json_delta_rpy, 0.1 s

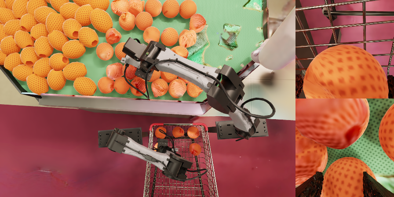R 282 124 88, 10 24 -97, 90 -44 -1, 46. L -100 121 -456, 6 20 -98, -97 23 -2, 93. Camera 15 30 896, 17 11 -98, -7 -99 -12

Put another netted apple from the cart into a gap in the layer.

{"right": {"position": {"x": -0.1, "y": -0.3, "z": 0.0}, "grip": 0.48}, "left": {"grip": 1.00}}
